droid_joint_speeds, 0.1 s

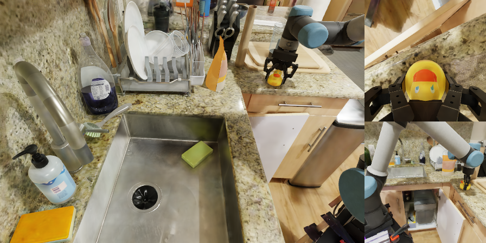R joints -213 -62 97 -124 -90 -152, 594 -229 174, 0 0 -100, 87 49 0, 57. Camera 142 596 663, 60 -42 -68, -54 -84 3

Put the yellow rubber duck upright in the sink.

[0.01, -0.03, -0.02, 0.04, 0.00, 0.01, 0.79]
